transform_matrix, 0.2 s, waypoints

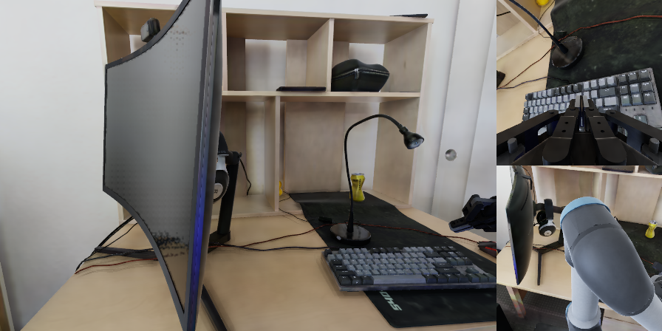R 439 -152 146, 69 32 -65, -8 -86 -50, 1. Camera 22 393 375, 97 -16 -18, -16 -99 -1
matrix: 0.718 -0.075 0.692 0.439 -0.397 -0.861 0.318 -0.152 0.572 -0.503 -0.648 0.146; gripper: 0.001

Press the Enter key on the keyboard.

matrix: 0.714 -0.075 0.696 0.435 -0.396 -0.863 0.314 -0.152 0.577 -0.500 -0.646 0.163; gripper: 0.000
